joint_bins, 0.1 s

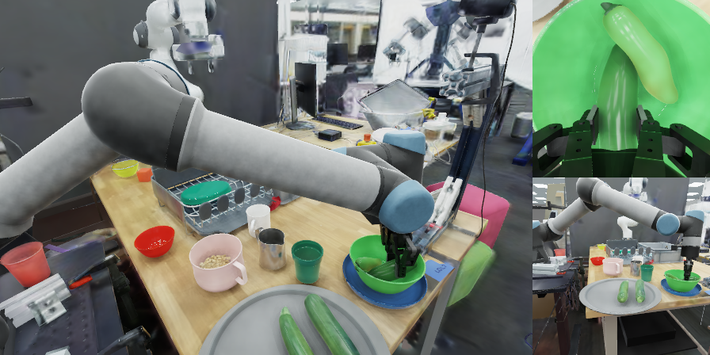R joints -212 -28 52 -113 -99 185, 756 -362 52, -8 -13 -99, 60 78 -15, 32. Camera 255 -545 506, 56 71 -42, 77 -64 -6

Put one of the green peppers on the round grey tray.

128 128 128 128 128 128 0
